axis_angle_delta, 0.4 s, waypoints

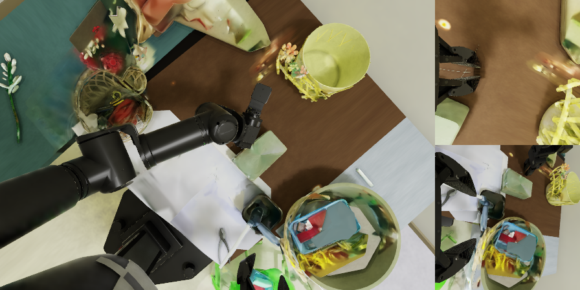R 266 -210 197, 56 14 -82, 20 -98 -3, 92. L 522 149 14, 31 15 -94, 46 -89 0, 18. Camera 341 99 840, 4 5 -100, 77 -64 0

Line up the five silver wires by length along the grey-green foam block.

left position: 0.0 -0.2 0.0; rotation: 0.16 0.02 0.99 0.5; gripper: 2.0
